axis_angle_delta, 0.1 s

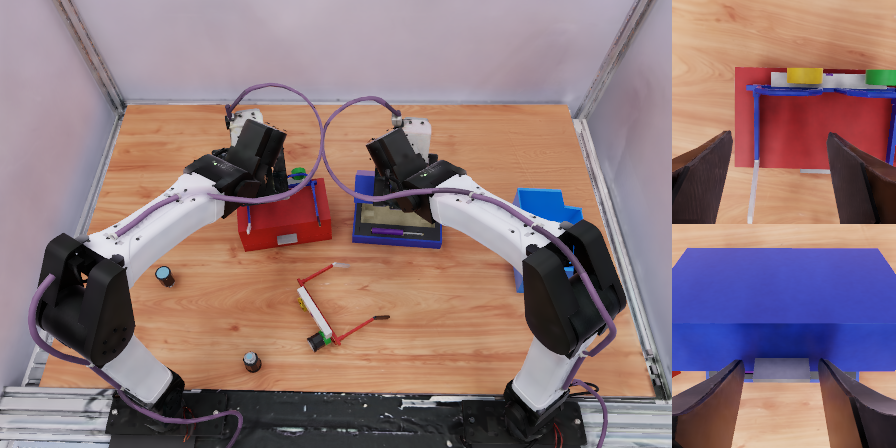R 388 -106 134, 71 -5 -70, -7 -100 0, 56. L 380 171 157, 70 14 -70, 19 -98 -1, 69. Camera -184 -10 942, 53 3 -85, 3 -100 -2

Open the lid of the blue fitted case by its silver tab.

right position: 0.0 0.1 0.1; rotation: 0.81 -0.31 0.49 0.2; gripper: 5.6
left position: 0.0 0.0 0.0; gripper: 6.8
